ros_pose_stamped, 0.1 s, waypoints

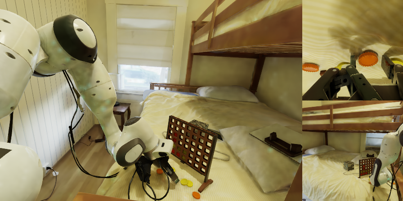R 555 -124 112, 35 -45 -83, 63 76 -14, 47. Camera 30 -280 641, 83 47 -30, 51 -86 5
pose: {position: {x: 0.5549, y: -0.1240, z: 0.1116}, orientation: {x: 0.306, y: 0.905, z: -0.163, w: 0.246}}
gripper: {position: 0.0465}

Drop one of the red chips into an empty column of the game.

pose: {position: {x: 0.5540, y: -0.1233, z: 0.1110}, orientation: {x: 0.307, y: 0.905, z: -0.162, w: 0.245}}
gripper: {position: 0.0071}
